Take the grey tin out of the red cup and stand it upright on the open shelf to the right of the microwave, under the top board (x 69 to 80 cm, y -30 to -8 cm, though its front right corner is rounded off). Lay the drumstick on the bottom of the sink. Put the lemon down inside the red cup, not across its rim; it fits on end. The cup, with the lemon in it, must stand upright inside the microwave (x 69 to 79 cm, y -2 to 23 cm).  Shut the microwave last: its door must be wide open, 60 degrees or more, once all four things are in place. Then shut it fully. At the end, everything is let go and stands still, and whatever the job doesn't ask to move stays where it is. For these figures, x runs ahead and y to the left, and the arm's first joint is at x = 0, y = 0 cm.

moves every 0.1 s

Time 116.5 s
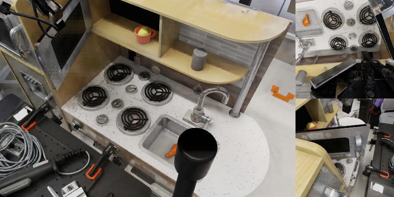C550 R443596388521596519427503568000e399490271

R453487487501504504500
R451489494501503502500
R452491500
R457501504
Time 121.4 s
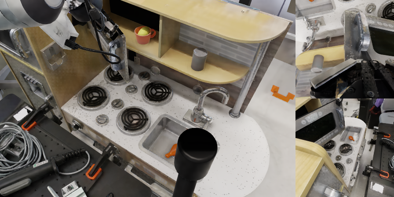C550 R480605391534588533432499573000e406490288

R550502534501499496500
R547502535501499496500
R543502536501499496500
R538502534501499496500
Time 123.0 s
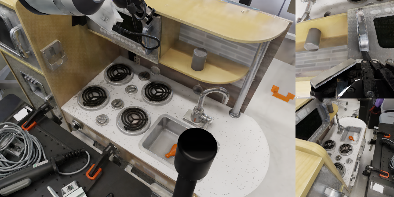C550 R501605409540584537433500574000e415496309

R505500510
R504500509
R504500508
R504500508
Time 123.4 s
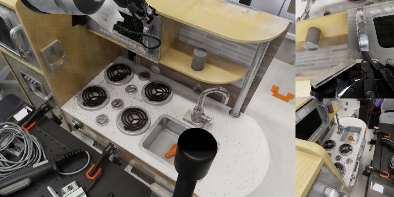C550 R502605410540584537433500574000e415496310

R503501507
R502501505
R502501503
R502500503
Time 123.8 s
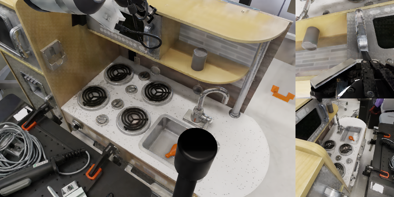C550 R502605410540584537432500574000e415497311

R502499503
R502499503
R494488492500500500532
R486477481500500500532
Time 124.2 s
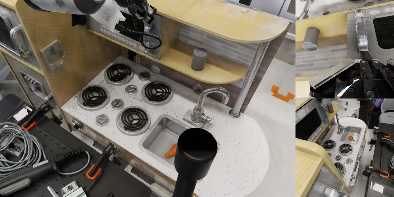C550 R502605410540584537432500574007e415496309

R479463472500500499540
R472452465500499500540
R472462467500500501540
R474477471499501502540
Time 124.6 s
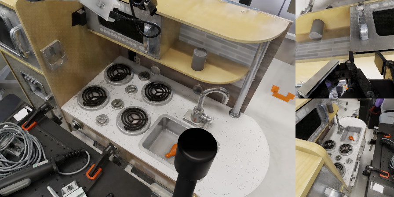C550 R500593406541583538431501573045e412493301

R478492478499501502540
R482502483499501502537
R486505486499501502528
R487505488499501502519
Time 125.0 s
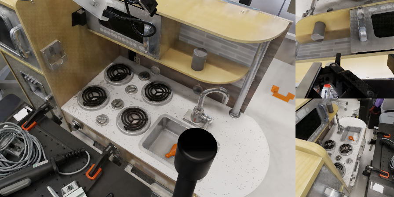C550 R497592403541583538432500573082e410491297

R489502490499501501509
R492499492
R496497495
R499498498
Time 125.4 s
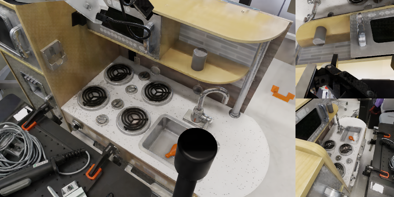C550 R495592401540584537432500573087e409491294

hold
R502501501
R502501502
R502501502
R502501502
R502501502
R502501502
R502501502
R502501502
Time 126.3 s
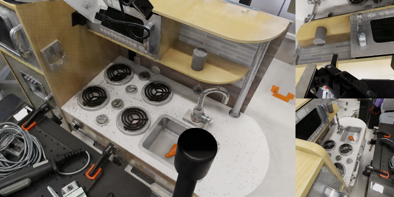C550 R495592400540584537432500573087e409491293

R502501502
R502500502
R502499502
R502499502
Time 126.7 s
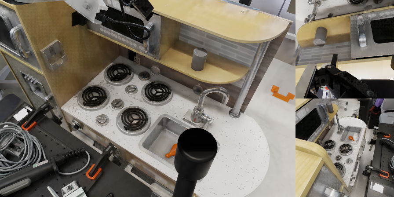C550 R495593401540584537432500573087e409491294

R502499502
hold
hold
hold
